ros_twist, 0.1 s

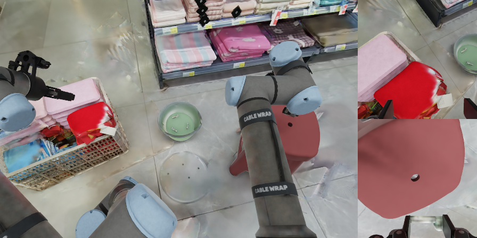R 593 -361 553, 12 -54 -83, 91 -28 32, 44. L 374 486 604, 48 0 -88, 0 -100 0, 87. Camera 87 -38 1171, 47 14 -87, 28 -96 0

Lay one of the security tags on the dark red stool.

right_twist: {linear: {x: -0.030, y: -0.152, z: -0.150}, angular: {x: -0.44, y: 0.45, z: 0.25}}
right_gripper: {position: 0.004}
left_twist: {linear: {x: 0.000, y: 0.000, z: 0.000}, angular: {x: 0.00, y: 0.00, z: 0.00}}
left_gripper: {position: 0.087}
